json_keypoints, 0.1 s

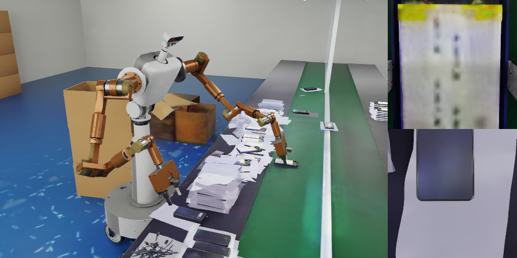R 612 -537 89, 42 4 -91, 9 -100 0, 84. L 902 238 17, 35 7 -93, 19 -98 0, 63. Base. Camera 1343 -1642 896, -47 82 -34, 87 50 0
{"right": {"points": [561.4, -541.9, 198.1, 607.3, -485.3, 89.5, 617.1, -588.8, 89.4]}, "left": {"points": [860.0, 230.0, 129.2, 910.1, 197.2, 17.2, 893.9, 279.0, 17.0]}, "base": [0.0, 0.0, 0.000]}

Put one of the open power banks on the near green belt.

{"right": {"points": [561.4, -541.9, 198.2, 607.3, -485.3, 89.6, 617.2, -588.8, 89.6]}, "left": {"points": [860.6, 229.7, 125.5, 909.2, 205.3, 13.6, 896.4, 270.0, 13.3]}, "base": [-0.1, 0.0, 0.000]}
